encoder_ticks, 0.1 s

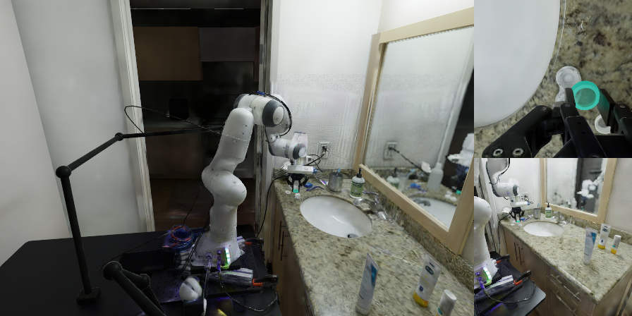R joints 21 19 17 -122 -8 142 -28, 455 360 59, 2 2 -100, -94 34 -1, 30. Camera -60 -880 704, 13 94 -33, 99 -13 0
2291,2260,2242,658,1962,3660,1726,30

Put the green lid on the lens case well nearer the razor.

2302,2307,2237,724,1952,3621,1735,0
